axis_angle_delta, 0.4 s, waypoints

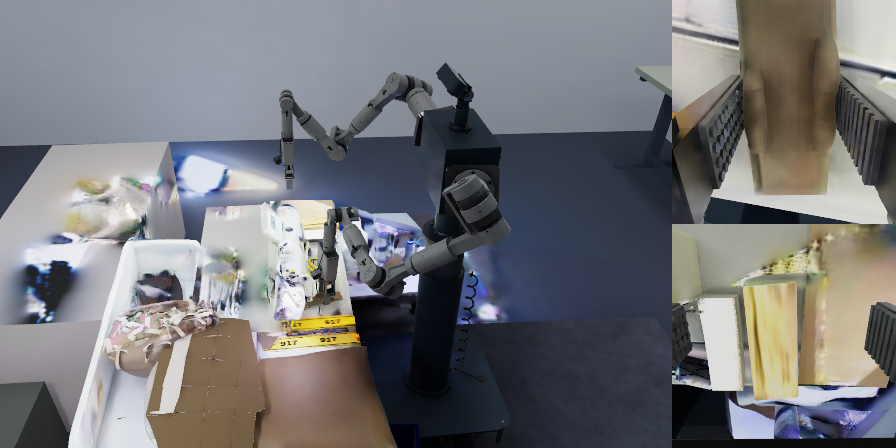R 460 -411 213, 2 -1 -100, 2 -100 1, 81. L 368 41 22, 8 2 -100, 23 -97 -1, 42. Camera 495 1561 1365, -9 -82 -56, -99 11 0

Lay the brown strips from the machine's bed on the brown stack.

right position: 0.0 0.0 0.0
left position: -5.2 2.4 7.8; rotation: -0.11 0.85 0.51 2.3; gripper: 3.6
